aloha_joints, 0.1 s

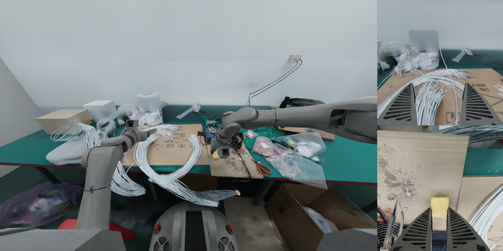R joints 19 -54 -106 -113 -40 19 63, 416 -155 44, 40 0 -92, 0 100 0, 35. L joints 72 6 -13 -135 -4 64 -10, 499 318 180, 94 1 -35, 1 -100 0, 118. Base. Camera -118 23 573, 86 1 -50, 0 -100 -1
[1.264, 0.107, -0.226, -2.361, -0.069, 1.115, -0.179, 0.99, 0.329, -0.935, -1.853, -1.971, -0.702, 0.336, 1.092, 0.29, 0.000, 0.000, 0.000]

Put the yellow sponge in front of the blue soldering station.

[1.264, 0.107, -0.226, -2.361, -0.069, 1.115, -0.179, 0.99, 0.350, -0.922, -1.883, -1.960, -0.702, 0.322, 1.071, 0.24, 0.000, 0.000, -0.001]
